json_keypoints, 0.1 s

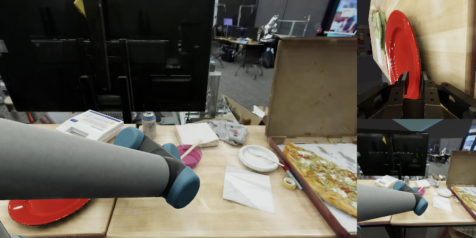R 338 141 32, -27 83 -50, 15 -48 -87, 22. Camera 29 -256 525, 82 30 -48, 35 -94 2
{"arm": {"points": [370.0, 41.7, 91.9, 335.0, 150.7, 50.2, 341.3, 130.8, 13.9]}}

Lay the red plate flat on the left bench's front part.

{"arm": {"points": [371.9, 36.9, 93.2, 336.8, 145.9, 51.7, 343.2, 125.9, 15.2]}}
